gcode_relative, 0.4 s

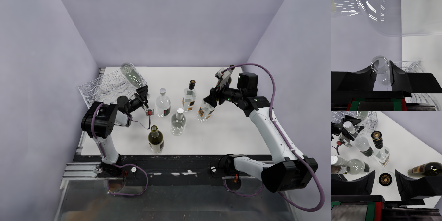R 327 -185 244, 62 63 -47, 71 -70 0, 64. L 437 152 149, 65 -76 1, 5 4 -100, 35. Camera -112 44 853, 50 -1 -87, -1 -100 0

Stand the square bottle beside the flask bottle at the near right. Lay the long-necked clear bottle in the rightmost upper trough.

T1 G91 G1 X0.4 Y-0.3 Z-0.6 A0.0 B0.0 C0.0 S64.2
T2 G91 G1 X0.5 Y2.6 Z0.4 A0.0 B0.0 C0.0 S0.0
